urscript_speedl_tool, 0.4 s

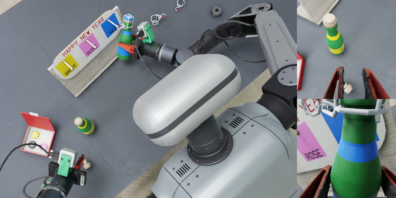R -81 931 442, -88 21 42, 47 50 73, 52. L -217 873 31, 19 70 68, 96 0 -27, 22. Camera 1064, 0 97 24, 100 0 0

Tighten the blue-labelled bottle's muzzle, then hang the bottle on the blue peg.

speedl(in_tool([0.001, 0.001, 0.004, 0.00, 0.00, 0.00]), a=5) # right
rq_move(224) # right
speedl(in_tool([0.000, 0.000, 0.000, 0.00, 0.00, 0.00]), a=5) # left
rq_move(189) # left
